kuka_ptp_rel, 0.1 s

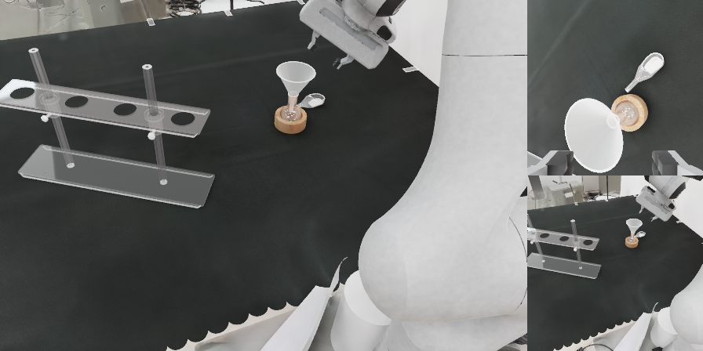R joints -8 28 -10 -104 44 129 29, 646 -131 201, 22 43 -88, -45 -75 -48, 55. Camera -184 309 719, 67 -25 -70, -31 -95 4

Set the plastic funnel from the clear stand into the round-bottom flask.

PTP_REL {A1 0.01, A2 -0.04, A3 0.00, A4 -0.05, A5 -0.02, A6 0.00, A7 0.03}
GRIP(54.6)
